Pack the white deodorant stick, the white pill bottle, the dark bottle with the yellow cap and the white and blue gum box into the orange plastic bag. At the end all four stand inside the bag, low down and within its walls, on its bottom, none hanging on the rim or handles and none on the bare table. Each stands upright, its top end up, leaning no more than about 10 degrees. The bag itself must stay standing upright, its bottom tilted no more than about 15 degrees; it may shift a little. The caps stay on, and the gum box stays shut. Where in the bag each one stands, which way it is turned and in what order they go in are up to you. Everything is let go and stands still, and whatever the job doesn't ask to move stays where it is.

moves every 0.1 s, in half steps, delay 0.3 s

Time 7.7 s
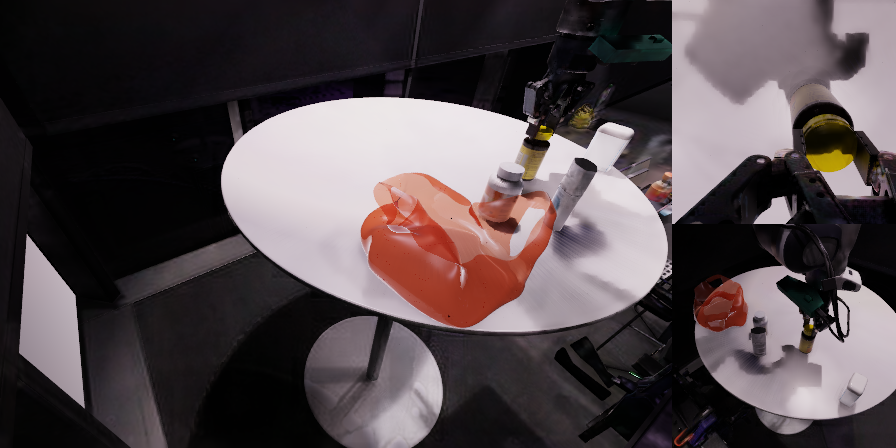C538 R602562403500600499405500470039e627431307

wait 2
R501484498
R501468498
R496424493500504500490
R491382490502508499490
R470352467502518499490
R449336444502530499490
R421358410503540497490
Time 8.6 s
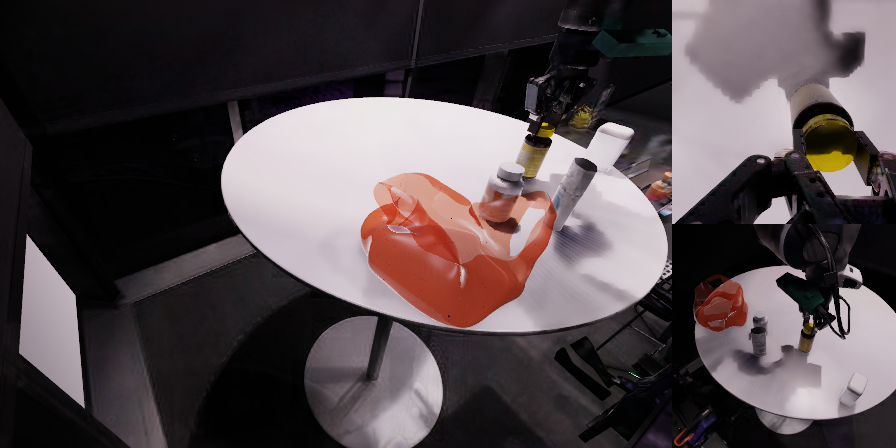C538 R602559402500600499405500470039e627430305

R403386384503548495490
R394426366502552493490
R394452359502556493490
R397472361504558493490
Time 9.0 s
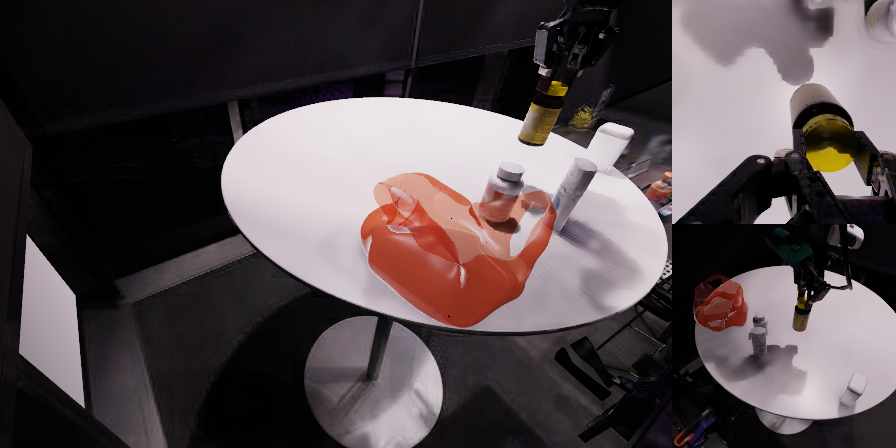C538 R593538395498600498401497483039e630422293

R400484364504560493490
R401488368506558492490
R399490370507558494490
R396490375509552493490
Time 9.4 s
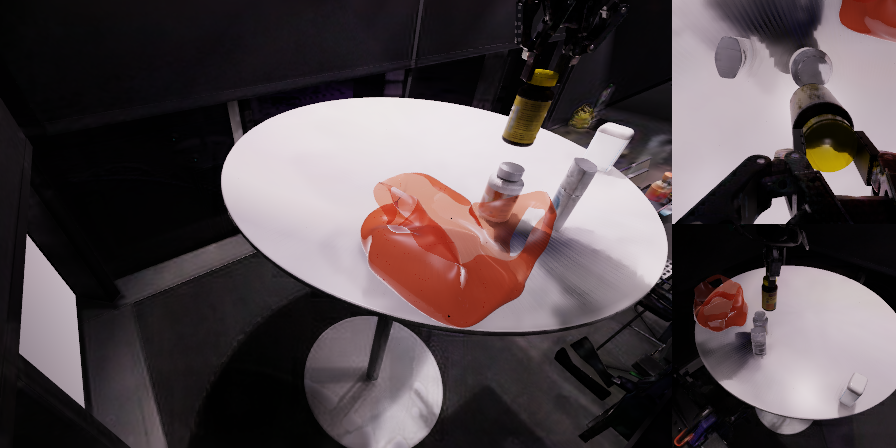C538 R571530370498600496401498513039e630417279

R394492380509548495490
R405496398510538497490
R416502414510530499490
R442508448508522500490
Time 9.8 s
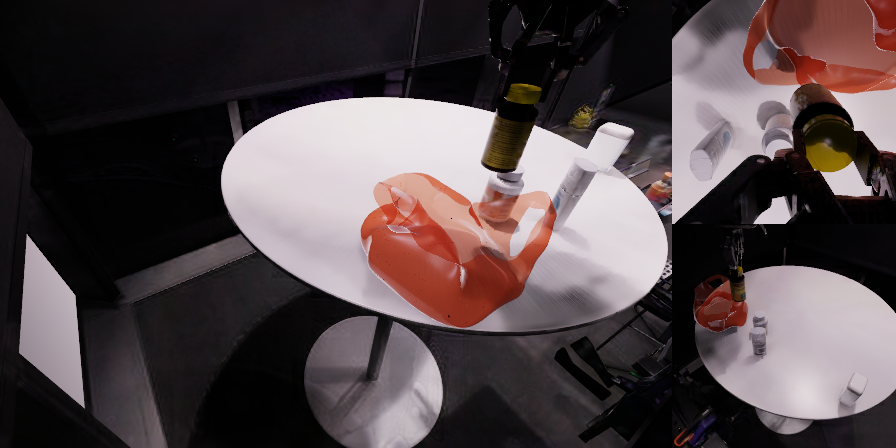C538 R554530348500600495407502538039e630415272

R464514475508514500490
R481510499508510500490
R489506511508506500490
R490502517508506500490
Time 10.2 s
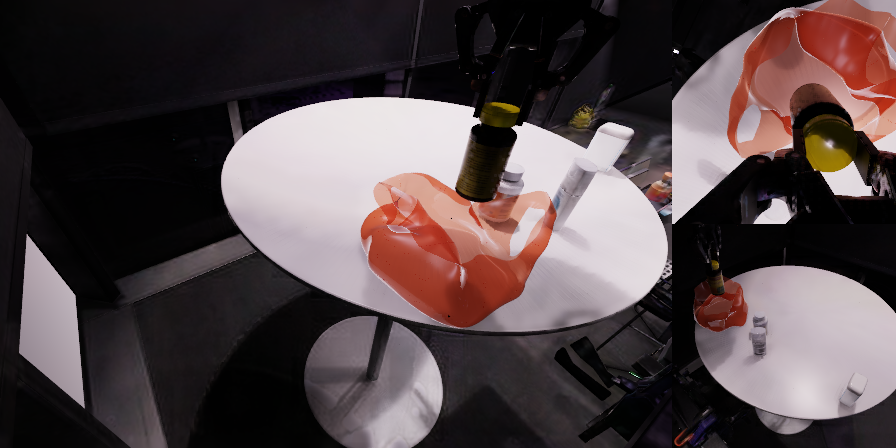C538 R544531335500600496412502547039e629415269

R490500517508504500490
R490500517508504500490
R490500517508504500490
R491500513506504500490
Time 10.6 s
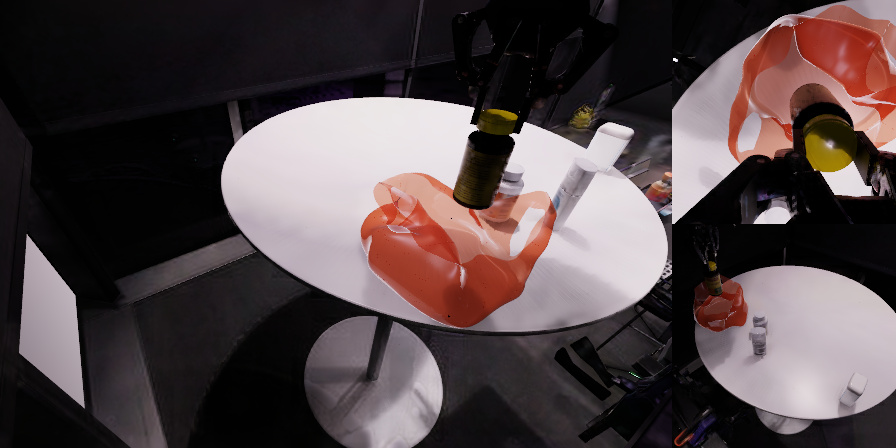C538 R543532333500600496412502548039e628415269

R492502508
R495502505
R497502505
R499500504
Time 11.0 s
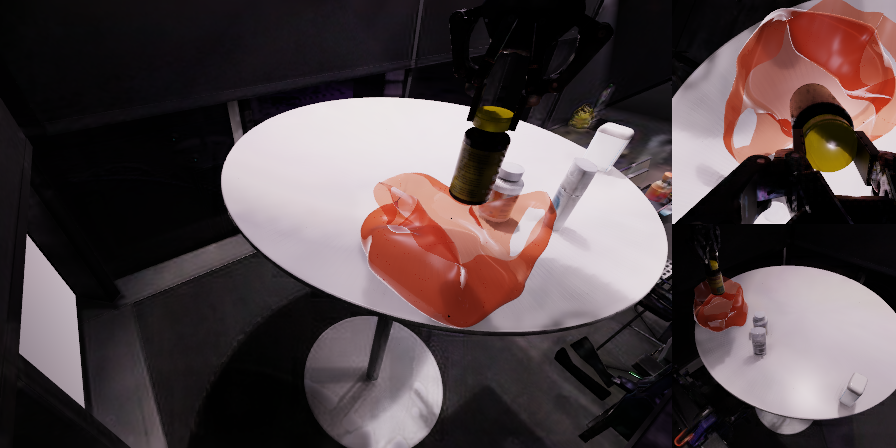C538 R542532335500600499413500550039e628415269

R499498504
hold
hold
hold
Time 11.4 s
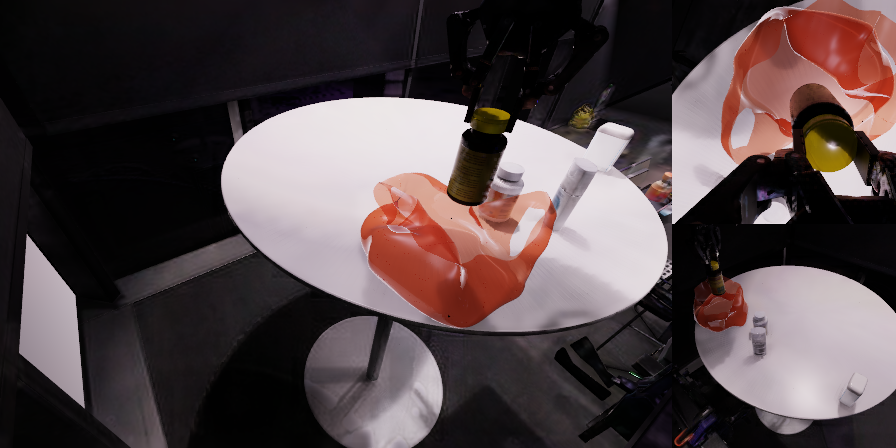C538 R542532335500600500414500550039e628415269

hold
hold
hold
hold
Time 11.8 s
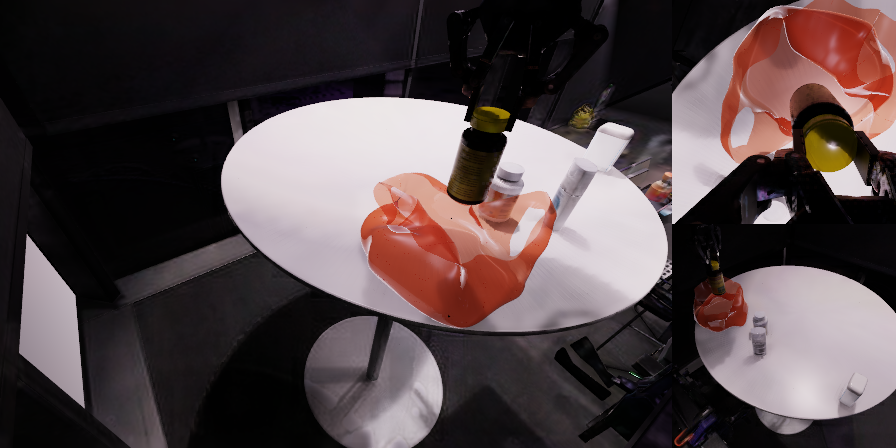C538 R542532336500600500414500550039e628415269

hold
R502506499
R502512501
R503526503
R502540508
R502552506
R502560506
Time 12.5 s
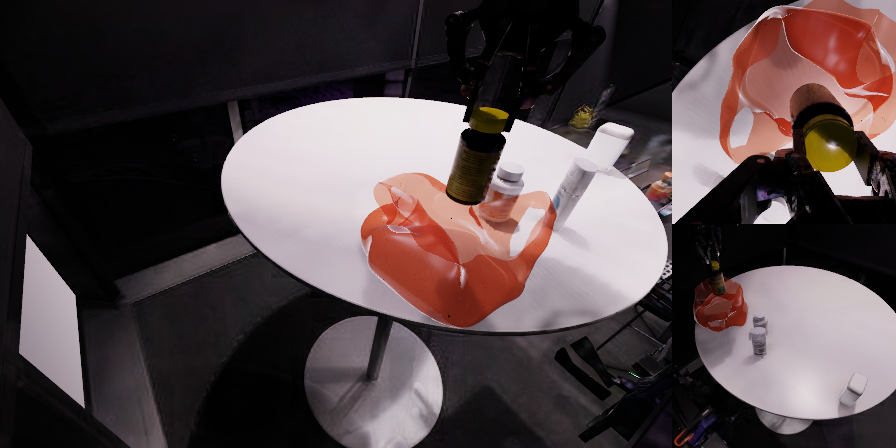C538 R542533336500600500414500550039e627415270

R502564501
R506564498
R507568496
R507572496
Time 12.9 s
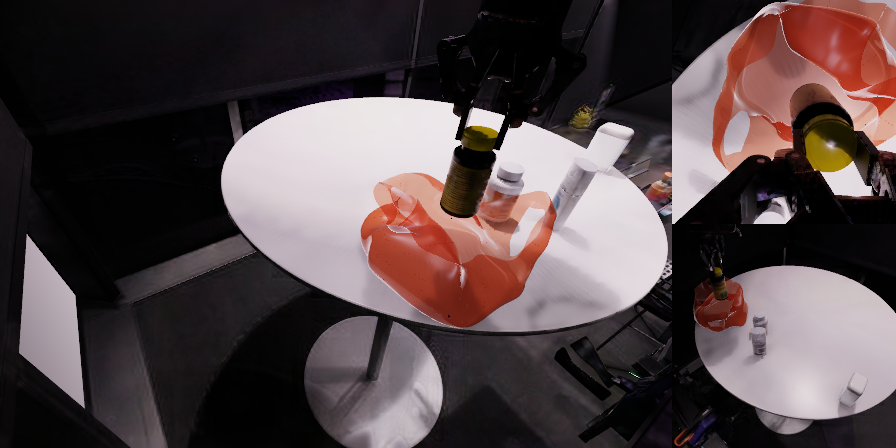C538 R542539337500600499414501551039e624417273

R506578498
R502582499
R485570513
R468556526
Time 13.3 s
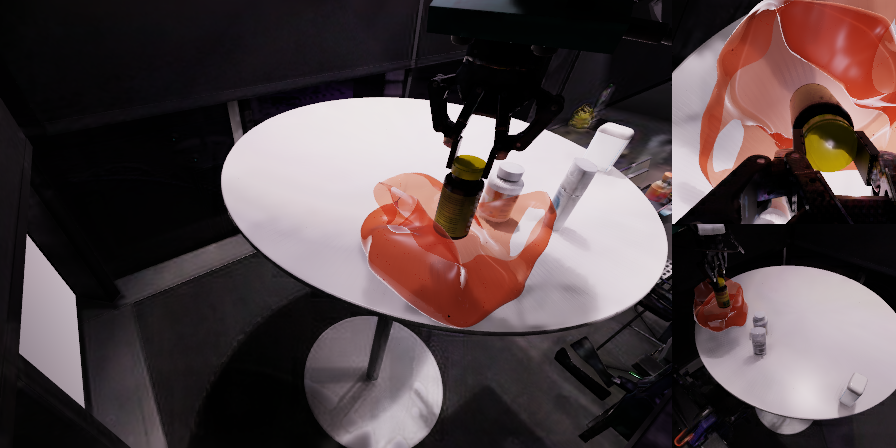C538 R541549337500600499414501550039e620419277

R452532536
R442516545
R449506539
R461504530
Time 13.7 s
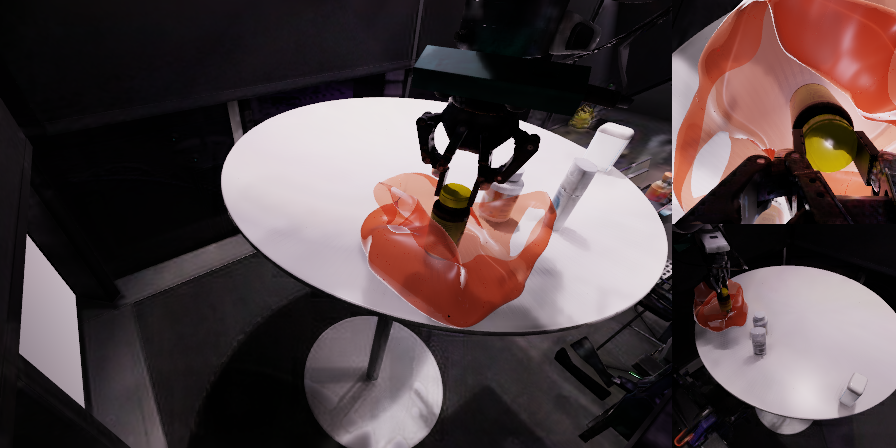C538 R539560339500600499413501549039e614423283

R480502516
R491500507
hold
R501496498
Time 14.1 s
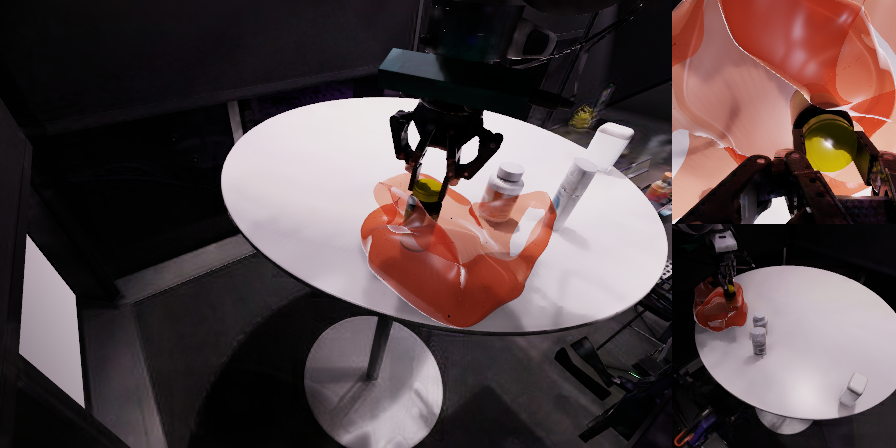C538 R532561344499600500413499549039e610426286

R503496497
R503496497
R503498497
hold
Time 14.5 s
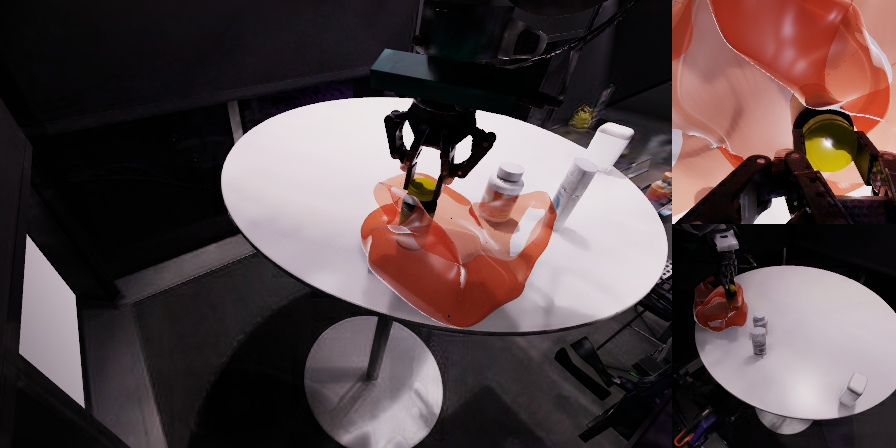C538 R531561345499600500413500550039e609427287

hold
hold
R502498499500500500517
R502498499500500500517
R502496499500500500517
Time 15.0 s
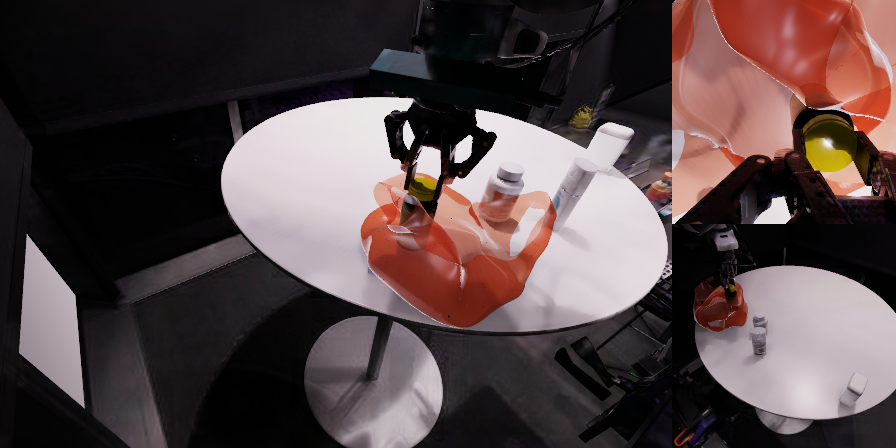C538 R531561345500600500414500550039e609427287

R502496499500500500510
R502496499
R502496499
R502484499
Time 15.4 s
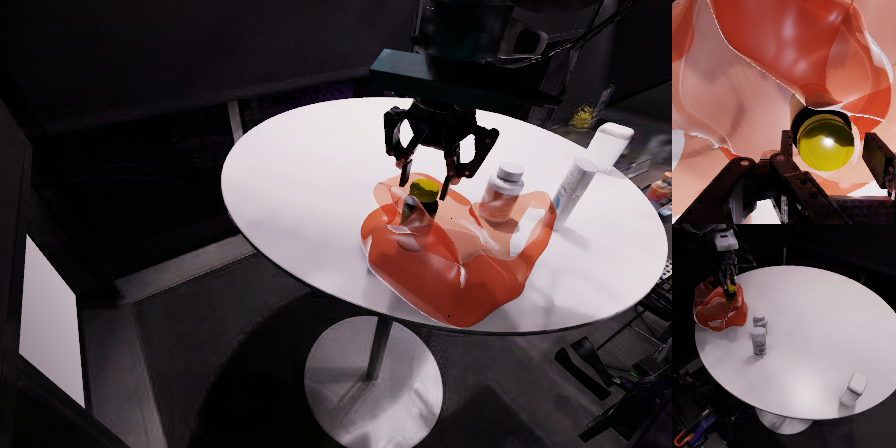C538 R531561345500600500414500550055e609427287

R502472499
R504460501
R509452504
R539458520
